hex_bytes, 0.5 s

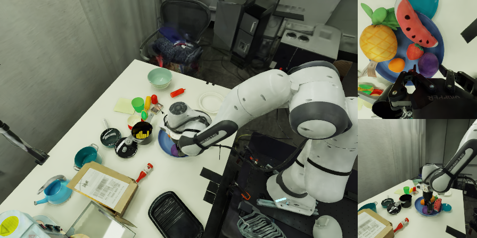R -4 901 429, 0 100 0, 27 0 -96, 77. Camera 955, 0 83 56, 100 0 0

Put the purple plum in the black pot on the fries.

8018078928008008001FC
